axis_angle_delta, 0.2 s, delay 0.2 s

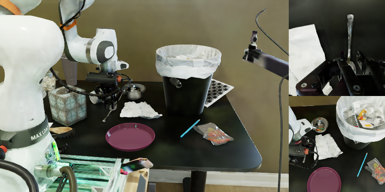R 526 -78 42, -1 0 -100, 11 99 0, 28. Camera -532 -370 562, 91 11 -40, 13 -99 0

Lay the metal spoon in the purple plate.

position: 0.5 0.1 -1.6; rotation: 0.11 -0.90 0.43 0.7; gripper: 2.8
